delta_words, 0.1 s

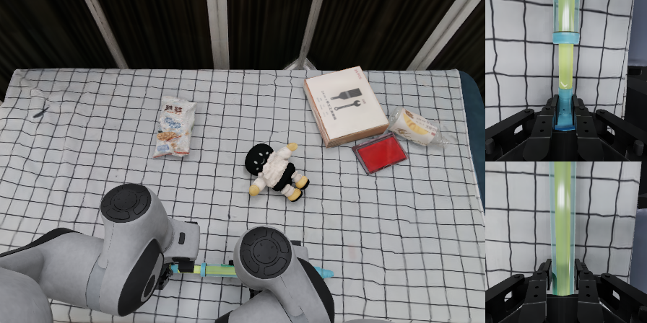R 34 776 52, 0 100 -1, -3 -1 -100, 26. L -161 775 61, 0 98 -19, -3 -19 -98, 15. Camera 823, 1 93 38, 100 -1 0

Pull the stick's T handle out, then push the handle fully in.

R up 2 away 1 tipaway 0 close 26 L left 37 tipaway 0 close 15
